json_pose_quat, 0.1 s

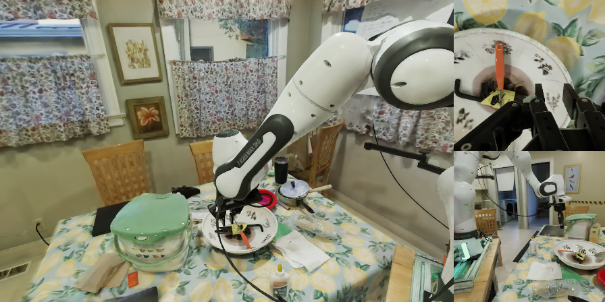R 606 89 194, 13 -7 -99, 49 87 0, 27. Camera 161 560 711, 63 -69 -36, -76 -65 -6
{"arm": {"position": [0.606, 0.089, 0.194], "rotation": [0.071, 0.251, 0.965, -0.016], "gripper": 0.027}}

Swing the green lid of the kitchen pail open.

{"arm": {"position": [0.607, 0.122, 0.204], "rotation": [0.123, 0.249, 0.960, -0.027], "gripper": 0.017}}
